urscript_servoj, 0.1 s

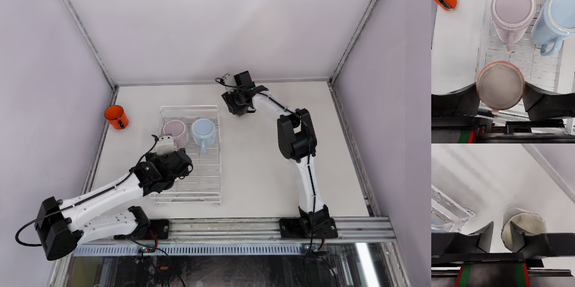R joints 24 134 111 -26 -8 -16, 531 -56 82, 54 39 -75, 65 -75 8, 42. L joints -52 58 39 -42 -43 -47, 208 198 136, 75 15 -65, 15 -99 -4, 84. Camera -180 -4 953, 51 3 -86, 0 -100 -4
servoj([0.4144, 2.3303, 1.9328, -0.4583, -0.1402, -0.2727]) # right
rq_move(133) # right
servoj([-0.9000, 1.0165, 0.6799, -0.7401, -0.7493, -0.8251]) # left
rq_move(12) # left

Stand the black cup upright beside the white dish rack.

servoj([0.4133, 2.3176, 1.9063, -0.3885, -0.1324, -0.2574]) # right
servoj([-0.9080, 1.0309, 0.5928, -0.5898, -0.8263, -0.8502]) # left
rq_move(130) # left
